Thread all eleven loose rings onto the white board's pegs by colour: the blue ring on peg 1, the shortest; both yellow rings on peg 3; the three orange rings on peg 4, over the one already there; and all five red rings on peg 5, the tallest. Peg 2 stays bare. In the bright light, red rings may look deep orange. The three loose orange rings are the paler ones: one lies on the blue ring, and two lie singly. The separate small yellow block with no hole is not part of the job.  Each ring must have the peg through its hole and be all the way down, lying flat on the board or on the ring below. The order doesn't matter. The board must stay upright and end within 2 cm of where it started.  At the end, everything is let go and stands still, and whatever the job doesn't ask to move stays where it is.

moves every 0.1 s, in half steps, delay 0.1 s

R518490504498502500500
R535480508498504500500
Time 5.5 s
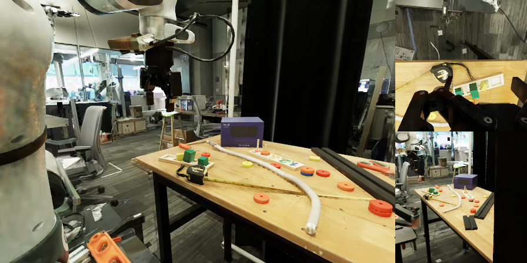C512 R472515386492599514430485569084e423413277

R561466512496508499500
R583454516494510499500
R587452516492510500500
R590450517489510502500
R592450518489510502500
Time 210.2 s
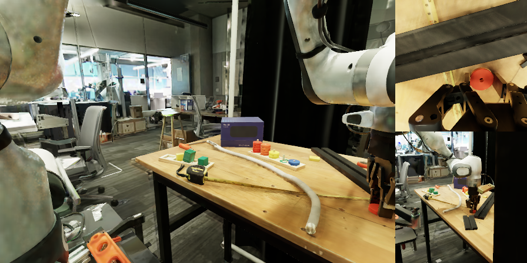C512 R596566345501600500459500409036e503436309

R496484499500500502486
R498468500501500502486
R493430511502504500490
R488396524502508500490
R474390547504510499490
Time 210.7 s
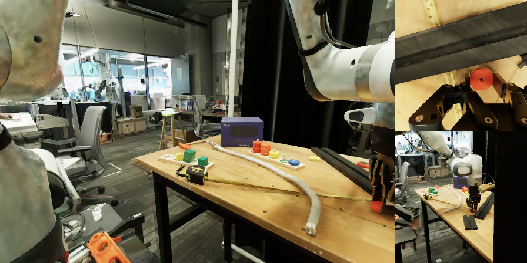C512 R597563345500600499458499409036e502435309

R461398571506512499490
R451416585506512501490
R453446567506510501490
R451464568506510501490
R450476570506510501490
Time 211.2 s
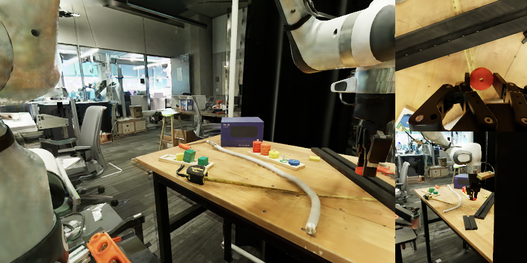C512 R594548358502600500452501412036e496429312

R446478580506512501490
R451480567505510503490
R450480572506510501490
R451482575506512501490
R450484583506512501490
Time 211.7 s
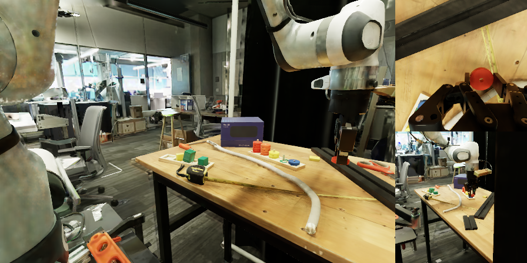C512 R588546371502600501447502415036e494429316

R457486570506510501490
R460486575506510499490
R461486577506510499490
R461486587506512499490
R468488575506510499490
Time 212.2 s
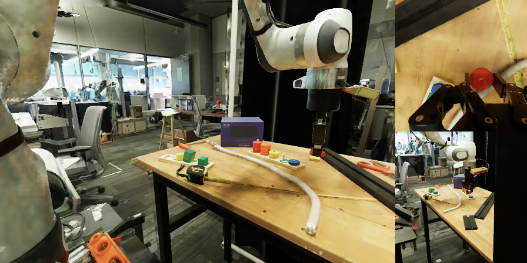C512 R582546383502600501443502418036e492429320

R469490579506510499490
R470494581506510499490
R470498590506510499490
R476500576506508499490
R475502580506508499490
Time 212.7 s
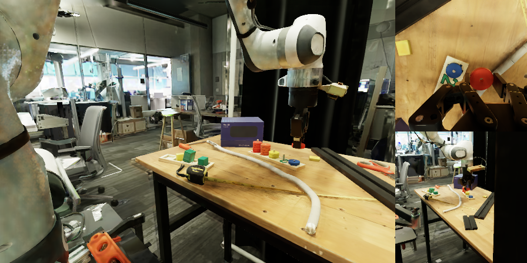C512 R575544399503600503438504422036e491430325

R476500583506510499490
R474500592504510499490
R479500579504508499490
R477500581504508499490
R477500581502510499490
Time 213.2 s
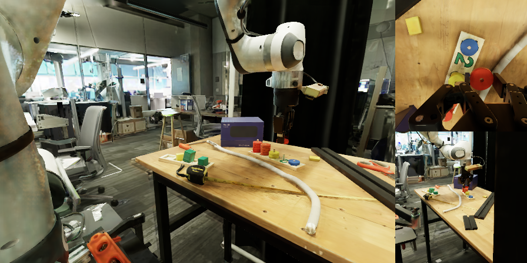C512 R570545413504600505434506425036e490432331

R475500587502510499490
R479500573502508499490
R478502577502508500490
R480502577502508500490
R481502578502510499490
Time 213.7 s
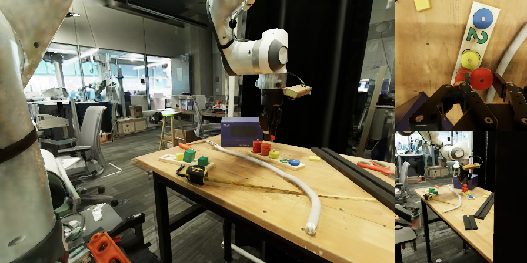C512 R564545427504600507430508429036e490436336

R486502567500508498490
R488504559500506498490
R492506550
R496506542500504498490
R498506536
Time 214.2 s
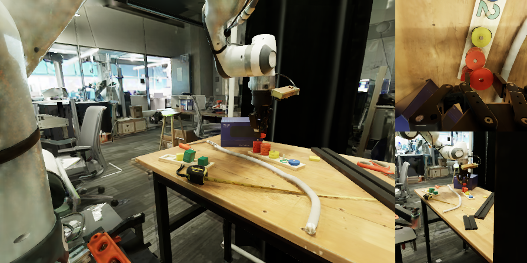C512 R560546438505600507427509432036e490440342

R499504531500504498490
R501502523
R502504517
R504508511
R504512509
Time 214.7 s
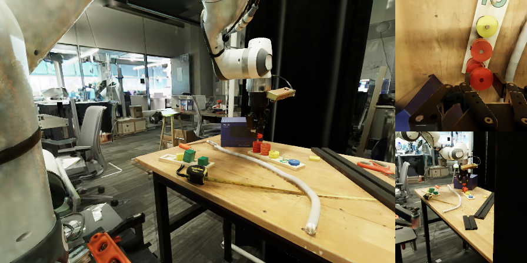C512 R559547442505600508426509433036e490443344

R504514509
R504510507
R504504507
R506500508
R506496508
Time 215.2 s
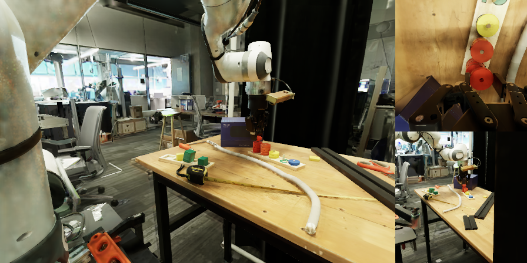C512 R559550442505600507426508434036e491444345

R506496508
R505498505
R503500505
hold
hold
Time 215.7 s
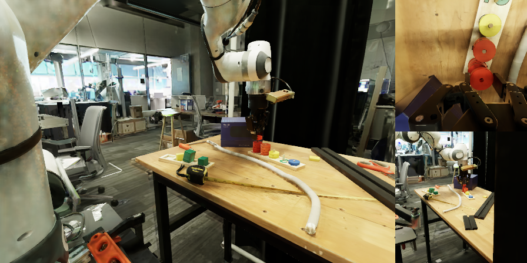C512 R559549443506600507426509433036e491444345

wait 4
R500502500
R498506500
R498508500
R499512498
R499510498
R500508500
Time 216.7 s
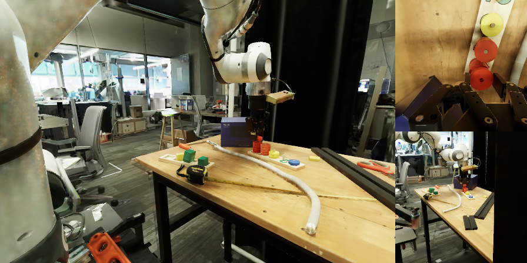C512 R560551443506600507426509434036e491445345

R500504500
R500502500
R501502502
R503502503
R503502505
R503502505
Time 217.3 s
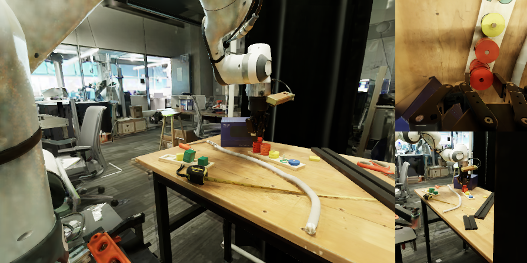C512 R560551444506600508426510434036e491445346

R501502502
hold
hold
R499502498
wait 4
R500502500
R501506502
R501506502
R501504502
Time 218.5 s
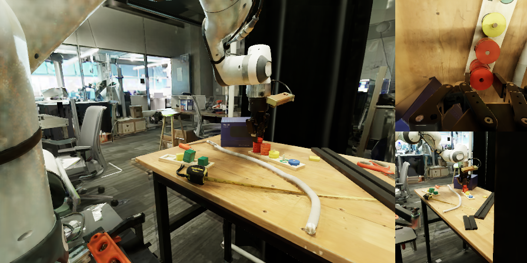C512 R560552444506600507426509434036e491446346

hold
hold
R502498500500502500525
R502498500500502500525
R500480500500502500524
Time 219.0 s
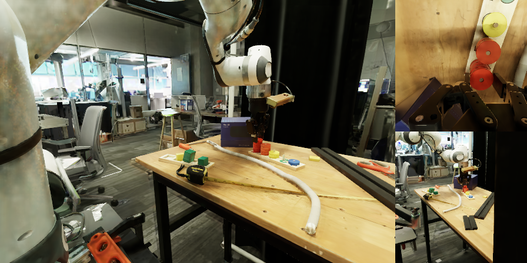C512 R560552444506600508426510434045e491446346

R500460500500500502515
R499424494497500503506
R495394486494500507500
R498376456492500508500
R500370432491498510500
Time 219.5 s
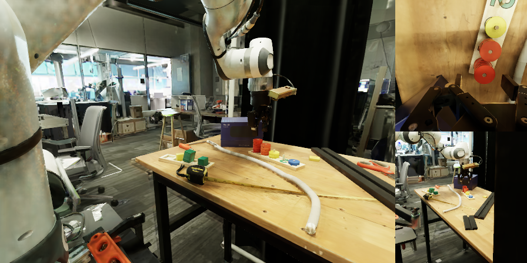C512 R563544444507600506425509435061e491445346

R501404410493498511500
R503440402495498511500
R498474405497496512500
R485494424497496512500
R479500433499496512500
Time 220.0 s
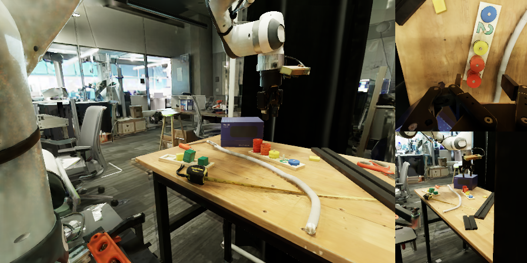C512 R568529431506600501424505435061e489438340

R475498443499496512500
R476494447500496510500
R477492451500496510500
R476492455500496508500
R474492461502496509500
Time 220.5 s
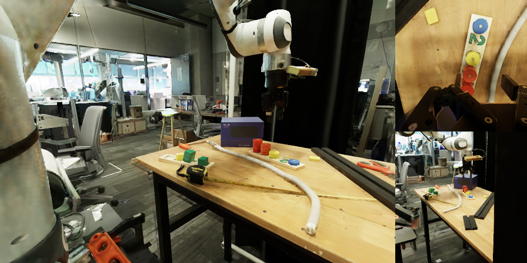C512 R569530426504600500424503435061e489436337

R474492463502496509500
R476492463502496509500
R478492462502496509500
R478492464502496509500
R476492470502496509500
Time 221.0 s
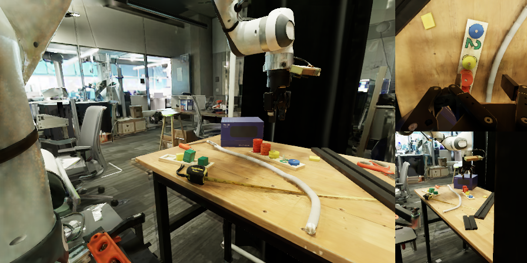C512 R570530422503600499424502435061e489435336

R475492476502496509500
R472492479503496507500
R472492479503496507500
R472492479503496507500
R477492482503496507500
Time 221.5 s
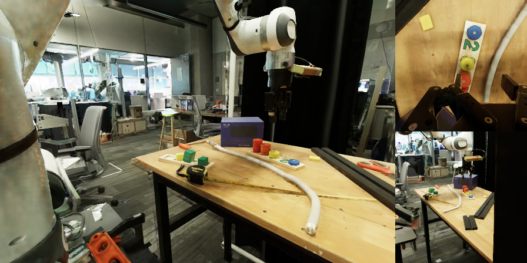C512 R569530421502600499424501435061e489433334

R483496486
R488502491
R492506498
R497506503
R501504506
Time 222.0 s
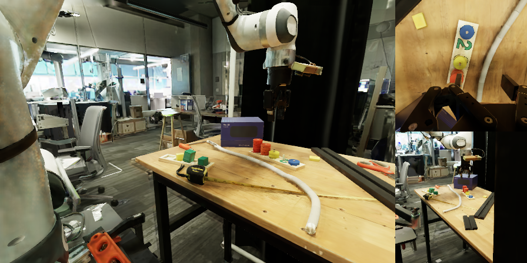C512 R566529418500600500425500434061e487431333

R504502507
R506502508
R507502506
R507502506
R507502506
R507502506
R504502507
R505502505
R505502505
R505502503
R503502503
